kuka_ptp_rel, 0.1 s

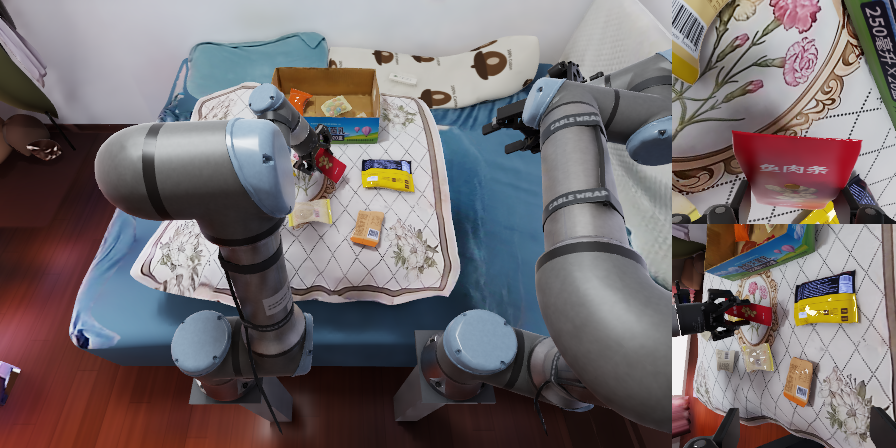R joints -108 -76 -113 -80 134 -13, 388 -331 329, 23 65 -72, 1 -75 -67, 88. L joints -88 -104 -119 -35 67 -53, 546 45 91, 21 -38 -90, 76 -52 39, 60. Camera -192 -9 931, 53 2 -85, 0 -100 -2

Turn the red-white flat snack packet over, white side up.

R: GRIP(87.3)
L: PTP_REL {A1 -1.73, A2 -0.73, A3 -1.44, A4 6.02, A5 3.10, A6 3.17}
L: GRIP(59.6)
